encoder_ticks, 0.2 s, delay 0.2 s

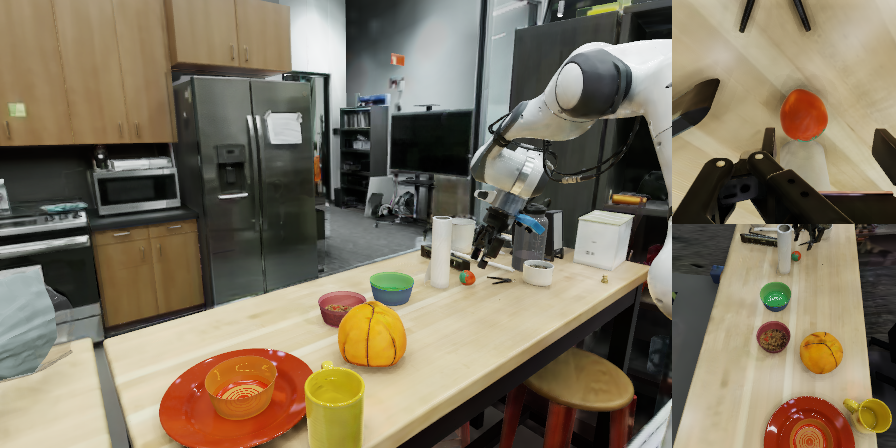R joints -24 27 -12 -104 35 128 -107, 576 -314 73, 23 27 -94, -76 65 0, 73. Camera -49 645 463, 78 -57 -24, -59 -81 -2
1780,2360,1906,866,2447,3501,831,73

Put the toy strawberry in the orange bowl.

1774,2385,1910,896,2466,3485,812,73
